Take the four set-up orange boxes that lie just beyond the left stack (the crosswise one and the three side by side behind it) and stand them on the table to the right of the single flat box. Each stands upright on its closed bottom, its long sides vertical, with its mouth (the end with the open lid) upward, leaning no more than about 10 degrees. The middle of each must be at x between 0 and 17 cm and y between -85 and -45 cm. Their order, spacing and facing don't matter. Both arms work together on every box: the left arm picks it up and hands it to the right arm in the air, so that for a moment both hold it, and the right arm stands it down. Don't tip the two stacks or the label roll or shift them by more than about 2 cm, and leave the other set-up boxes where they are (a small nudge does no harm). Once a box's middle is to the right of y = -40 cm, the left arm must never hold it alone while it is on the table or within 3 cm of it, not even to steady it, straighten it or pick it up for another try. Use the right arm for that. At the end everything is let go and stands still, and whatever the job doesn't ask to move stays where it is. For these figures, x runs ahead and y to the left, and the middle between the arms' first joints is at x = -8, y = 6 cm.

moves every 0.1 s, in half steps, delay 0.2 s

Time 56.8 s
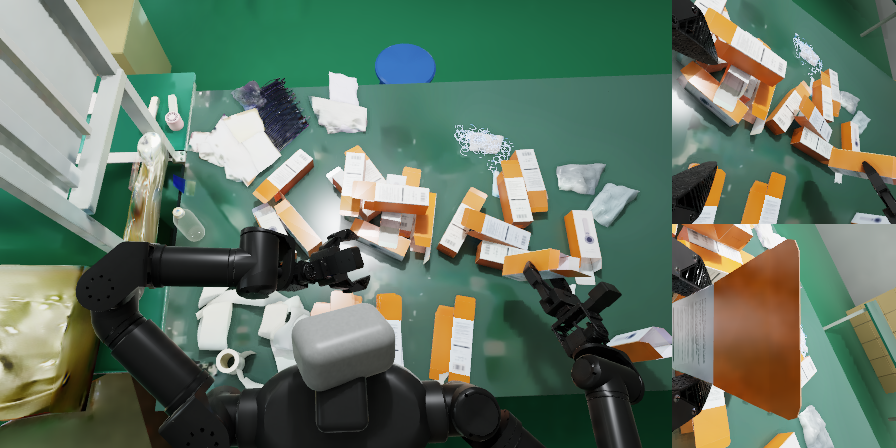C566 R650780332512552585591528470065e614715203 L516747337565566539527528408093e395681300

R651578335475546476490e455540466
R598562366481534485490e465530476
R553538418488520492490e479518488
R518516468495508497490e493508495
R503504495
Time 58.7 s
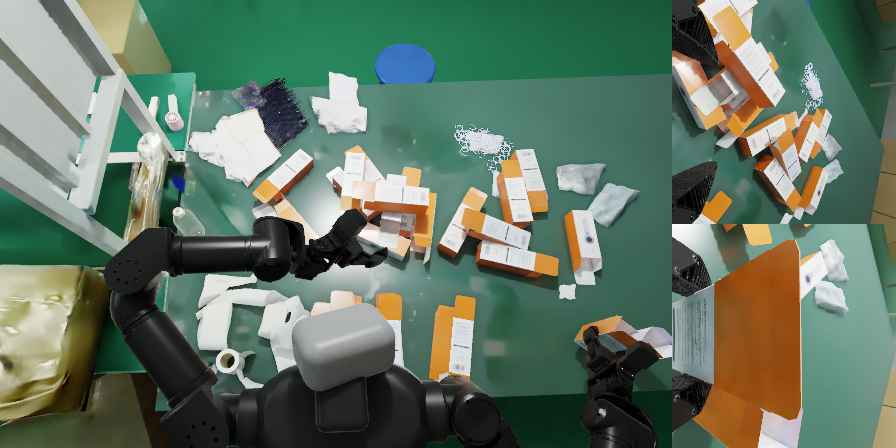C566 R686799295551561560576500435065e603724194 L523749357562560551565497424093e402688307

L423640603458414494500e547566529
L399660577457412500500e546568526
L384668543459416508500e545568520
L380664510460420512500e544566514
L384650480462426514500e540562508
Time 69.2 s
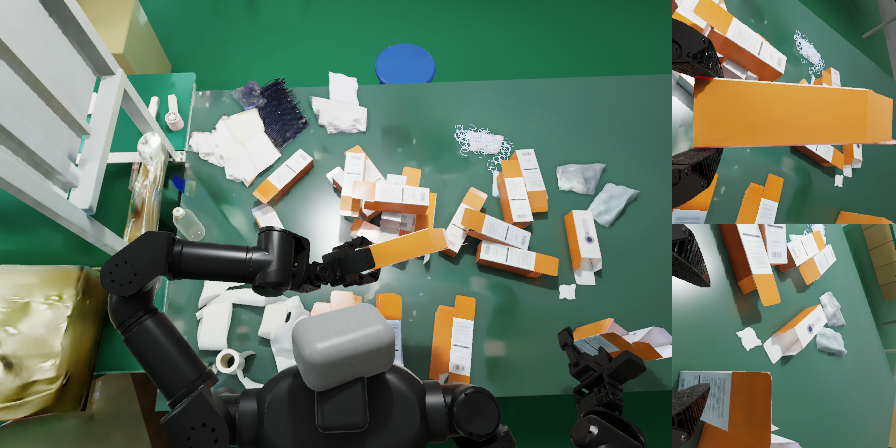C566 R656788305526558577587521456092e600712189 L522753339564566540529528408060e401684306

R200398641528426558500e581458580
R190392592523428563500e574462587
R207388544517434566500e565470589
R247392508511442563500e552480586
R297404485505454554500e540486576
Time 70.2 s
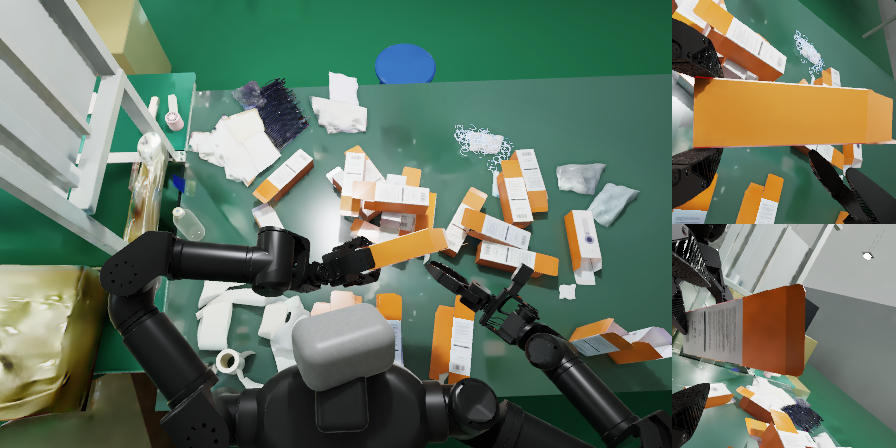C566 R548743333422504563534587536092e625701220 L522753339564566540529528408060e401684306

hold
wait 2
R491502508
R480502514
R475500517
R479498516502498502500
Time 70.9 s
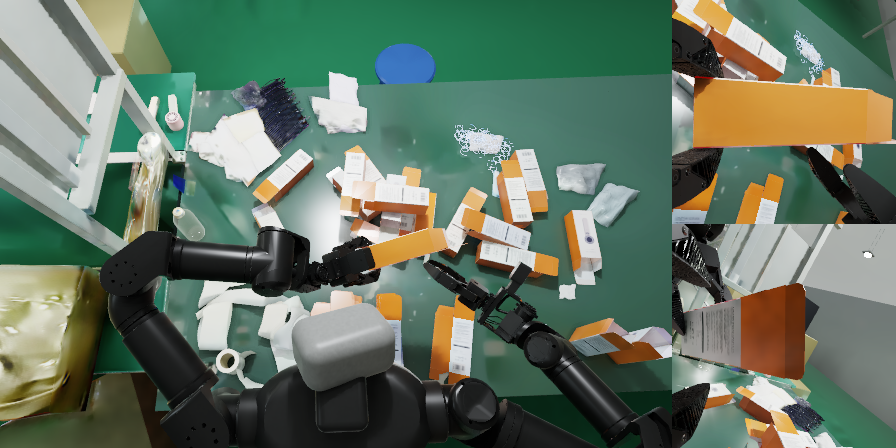C566 R547744334423505563534587536092e626701222 L522753339564566540529528408060e401684306

R479498516
R479500518
R477500519
R479498516
R480498514
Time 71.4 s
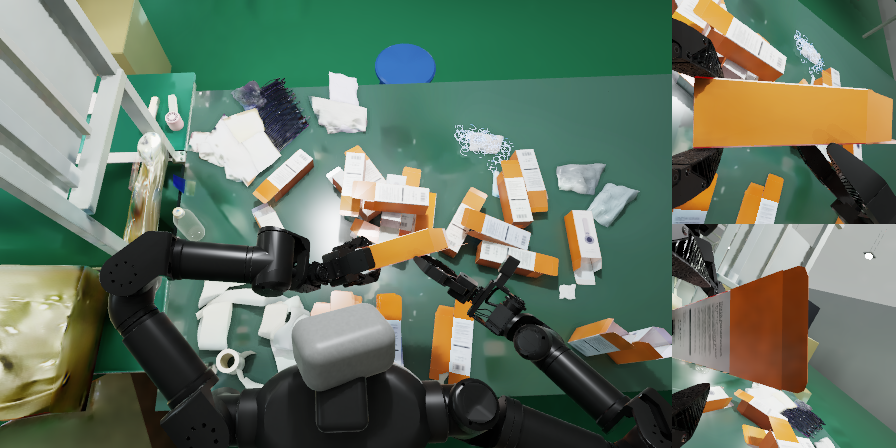C566 R541744339422504563534587536092e628703229 L522753339564566540529528408060e401684306

R482498514
R484498511
R491498508500500502460
R498498502500500502460
R500498502500502500460
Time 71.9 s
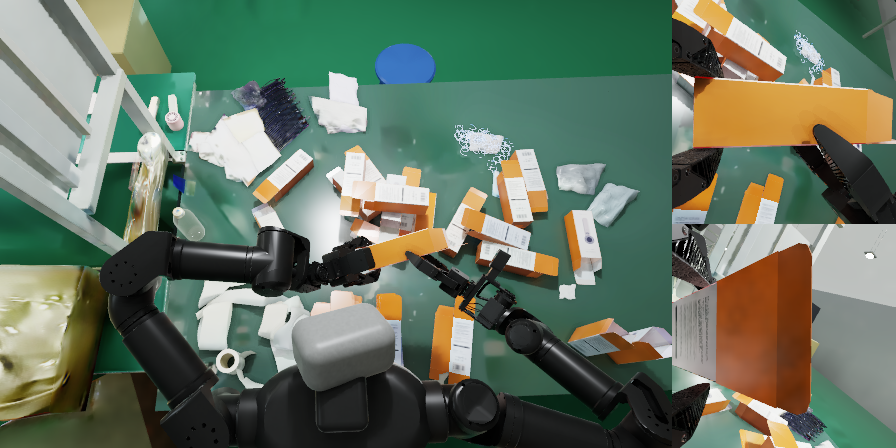C566 R537744342422504562533587536086e629705234 L522753339564566540529528408060e401684306

R500498502500502500460
R503498504500500500460
R503500504500500500460
R500500502500500500460
hold
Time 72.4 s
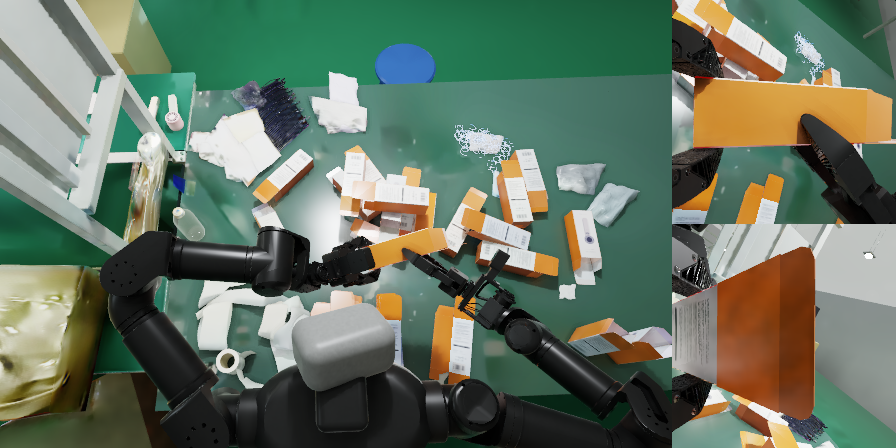C566 R537744342422504562533587536065e629705234 L522753339564566540529528408060e401684306

hold
L500500500500500500533
L500500500500500500533
L500500500500500500530
L500500500500500500515
hold
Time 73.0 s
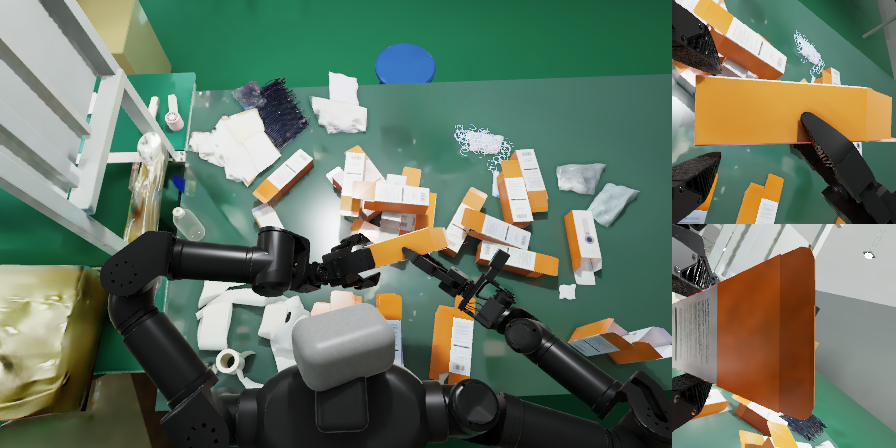C566 R537744342422504563533587536065e629705234 L522753339564566540529528408083e401684306

hold
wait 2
R509490502 L491492498
R517482505 L483486497
R524476509 L477480498
R524478507 L477478498
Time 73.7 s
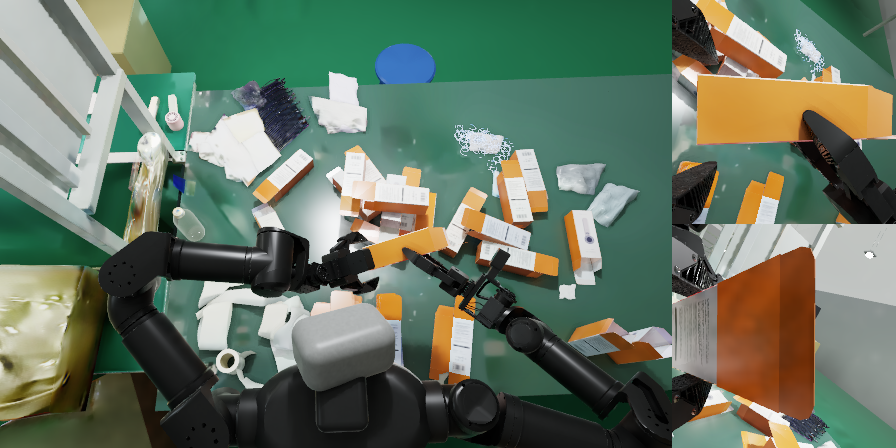C566 R538743342422504562533588535065e629704234 L521753338564566539528527408093e401684305

R524478506 L477478498
R520480506 L482480500
R511488504 L488488502
R504496501 L495494503
L496496503
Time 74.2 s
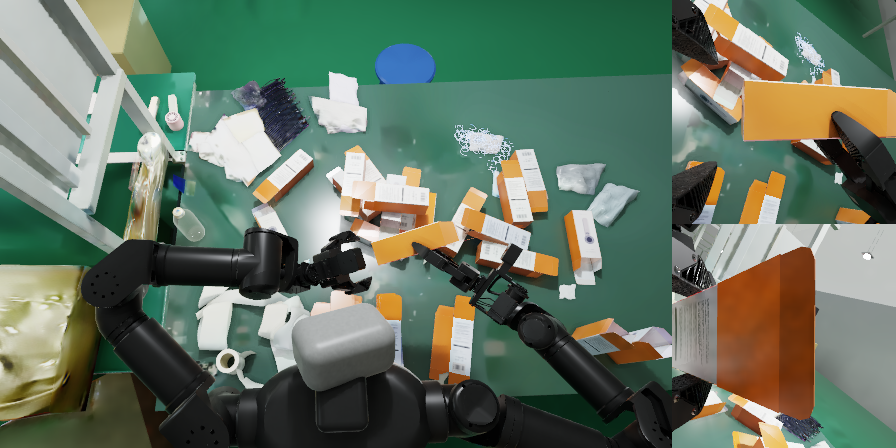C566 R543738344422504563533587536065e628704231 L516749337564566539528527408093e396682301

L498496502
L498496502
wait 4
R511508502501504496490e499500494
R538530507501510485490e494502479
R578560513498520472490e488504458
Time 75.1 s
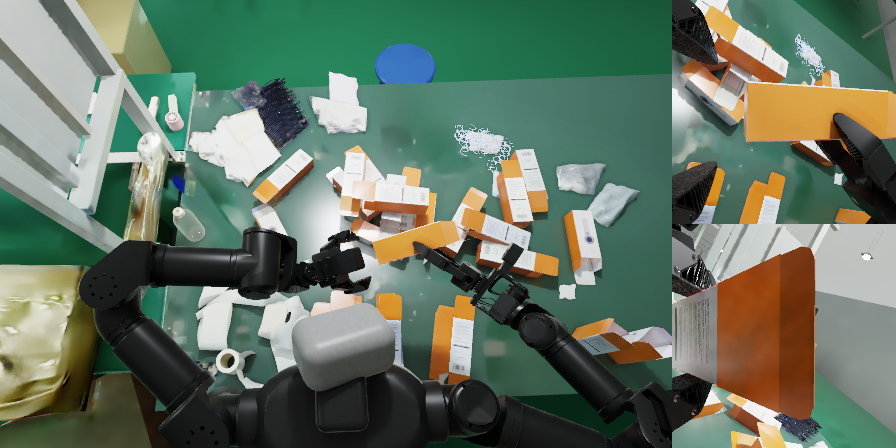C566 R543738344422504563534587536065e628704229 L516748337564566540529528408093e396682301

R624584516496530458490e480508439
R665600508492540451490e471512424
R701610495491548445490e461520416
R727616471487554444490e452528412
R742614444483558444490e444534413
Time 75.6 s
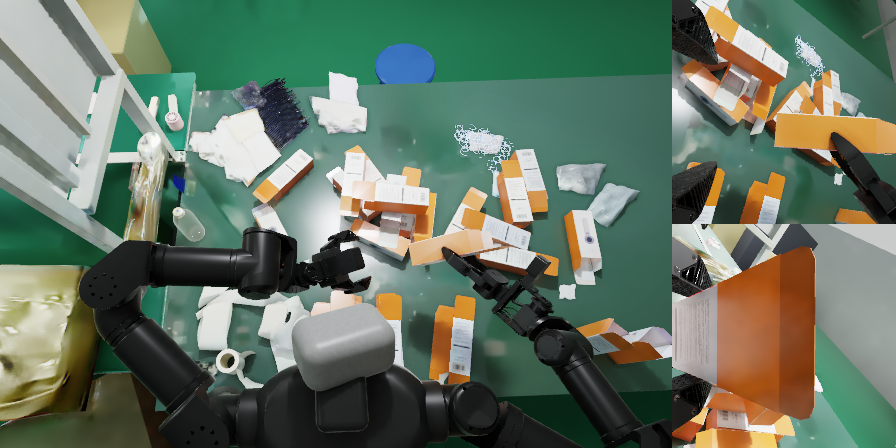C566 R573758346447531579570569520065e623706216 L516748337564566540529528408093e396682301

R742608413479560447490e437538419
R726598388476558452490e432542426
R698588369475556458490e430544436
R661574366479550465490e433542450
R620562376480540473490e441536461
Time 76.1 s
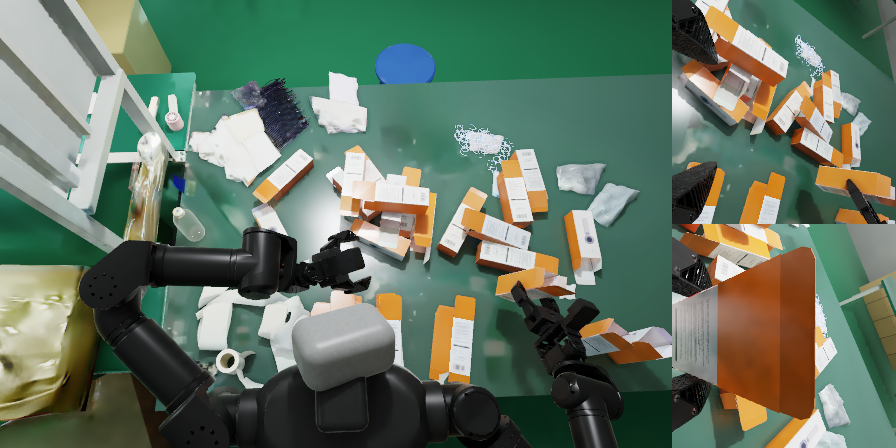C566 R641789321521559578591519462065e607715195 L516748337564566540529528408093e396682301

R582548400484530481490e456528474
R542526443492518489490e473518485
R512512479498506498490e489508494
hold
hold
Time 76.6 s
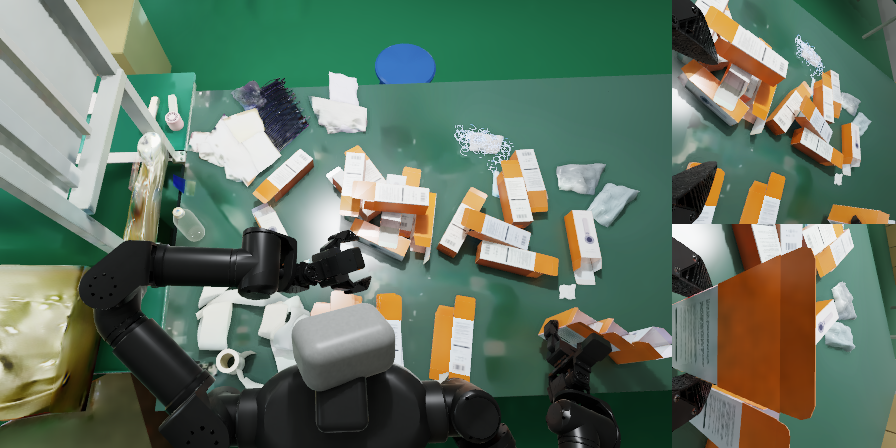C566 R660799300546562564581500441065e596721187 L516748337564566540529528408093e396682301

hold
hold
L501502504497498496500e498504500
L504508518490488490500e501512504
L506522540478472484500e504524511
L498540562469456480500e508534519
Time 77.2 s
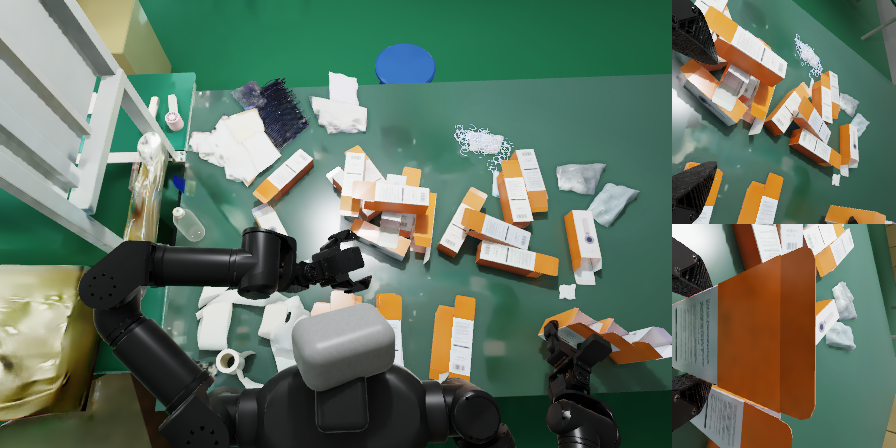C566 R660799300546562564581500441065e596722187 L517747339565564540533524409093e396684301

L484560583463442477500e510542520
L459586602459430480500e510550520
L427616612456418486500e512556520
L391646607454412493500e512560518
L356670588455408501500e511560514
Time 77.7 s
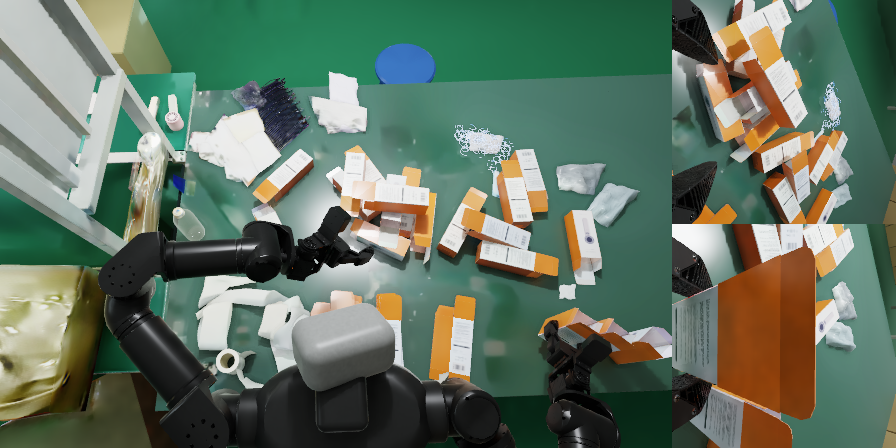C566 R660799300546562564581500441065e596722187 L508762363550568554580488442093e397693305

L332680558457406509500e511560512
L324678519458414516500e512558508
L331660489463424520500e511552506
L351632468469436520500e509544502
L386598461475452517500e507534503
